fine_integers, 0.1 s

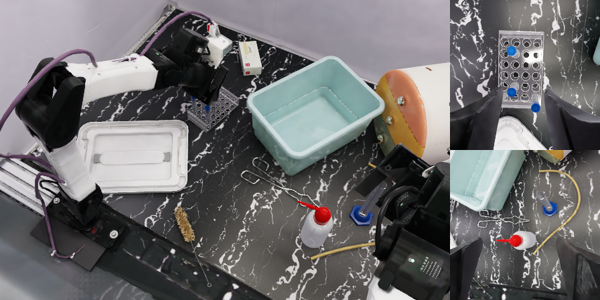R 237 -270 330, 84 16 -53, -2 -95 -31, 89. L 415 210 120, 69 -14 -71, -20 -98 0, 49. Camera -191 -185 975, 46 27 -85, 50 -87 0
23652,-26979,33006,-25192,2466,-13545,8922,41452,21011,12042,28175,-2842,11639,4883

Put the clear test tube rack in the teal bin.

23660,-26980,33035,-25186,2462,-13560,8922,41450,21002,11681,28191,-2773,11470,4768
